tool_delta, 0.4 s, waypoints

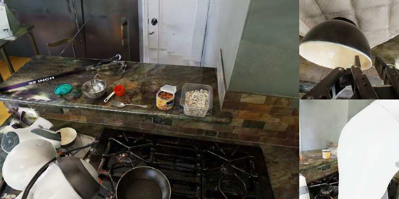R -456 812 754, 0 70 72, -98 16 -15, 30. Camera 882, 0 61 79, 100 0 0

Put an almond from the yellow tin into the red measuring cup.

R491496462500500500499
